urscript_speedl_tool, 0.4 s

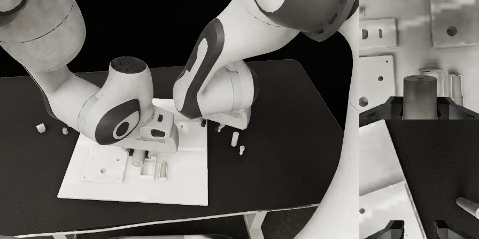R 92 659 605, -1 100 -1, 92 1 -38, 32. L -101 650 496, -2 100 0, 99 2 -14, 32. Camera 726, 0 73 69, 100 0 0

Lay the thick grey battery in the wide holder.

speedl(in_tool([-0.011, 0.132, 0.000, 0.01, 0.02, -0.26]), a=5) # right
rq_move(140) # right
speedl(in_tool([-0.007, 0.032, 0.032, 0.01, 0.00, -0.10]), a=5) # left
rq_move(255) # left
